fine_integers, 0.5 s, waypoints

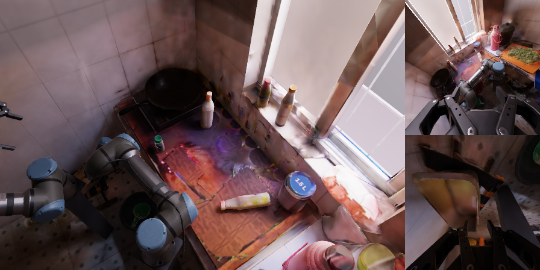R 181 432 -355, -61 19 -77, -15 -98 -13, 50. L -9 91 634, 50 -54 -68, -85 -47 -25, 88. Camera -153 -593 1291, 49 28 -82, 49 -87 0
18094,43163,-35517,-28014,1519,9742,4978,-941,9071,63406,22629,-15072,11506,8759

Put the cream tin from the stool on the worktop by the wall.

17966,43374,-39191,-27946,1505,9886,4960,-940,9069,63384,22638,-15063,11505,8760
